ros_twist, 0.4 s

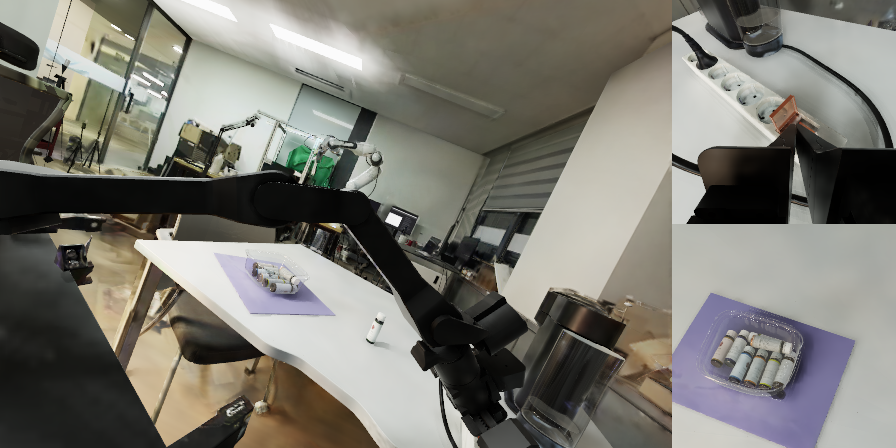R 525 -460 63, 65 -46 -60, -64 -76 -11, 0. Camera -10 -404 305, 83 55 -9, 54 -75 39

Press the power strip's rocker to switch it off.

twist: {linear: {x: 0.009, y: -0.003, z: -0.028}, angular: {x: 0.00, y: 0.00, z: 0.00}}
gripper: {position: 0.000}
